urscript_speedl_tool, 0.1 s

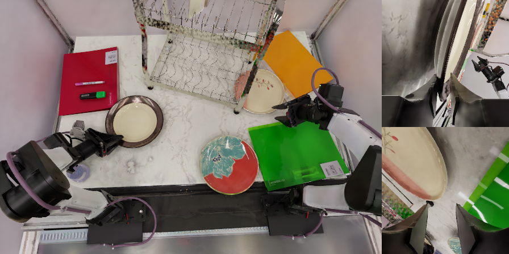R 339 751 340, -22 83 51, 31 56 -77, 40. L -269 782 242, 58 44 68, 24 -90 37, 16. Camera 815, 1 94 35, 100 -1 0

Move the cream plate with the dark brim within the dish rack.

speedl(in_tool([0.000, 0.000, 0.000, 0.00, 0.00, 0.00]), a=5) # right
rq_move(134) # right
speedl(in_tool([0.000, 0.000, 0.000, 0.02, 0.01, 0.02]), a=5) # left
rq_move(192) # left
